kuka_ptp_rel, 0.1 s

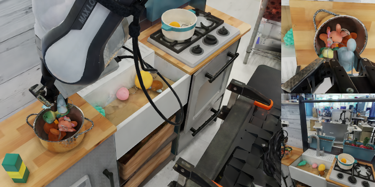R joints 6 52 5 -98 -5 161 19, 683 156 289, 18 7 -98, 8 99 9, 28. Camera 240 422 823, 41 -55 -72, -80 -60 0

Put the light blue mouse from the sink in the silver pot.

PTP_REL {A1 0.27, A2 1.26, A3 -0.16, A4 0.84, A5 0.10, A6 0.55, A7 0.18}
GRIP(0.3)
